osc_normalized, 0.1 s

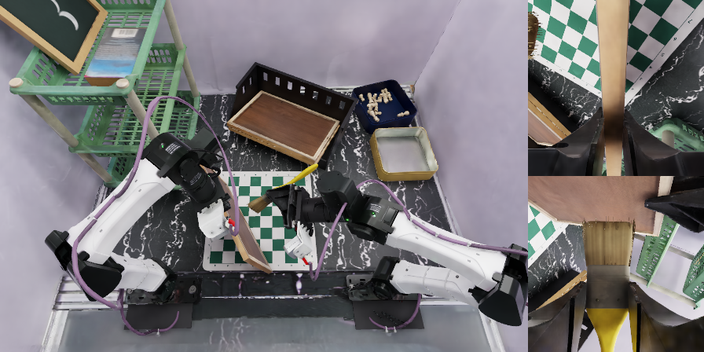R 166 -4 236, 15 88 -46, -2 46 89, 37. L 171 136 230, -7 -31 -95, -43 86 -25, 14. Camera -183 15 948, 50 1 -86, -1 -100 -2

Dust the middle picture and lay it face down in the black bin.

[0.000, 0.000, 0.000, 0.000, 0.000, 0.000, 1.00, 0.000, 0.000, 0.000, 0.000, 0.000, 0.000, 1.00]
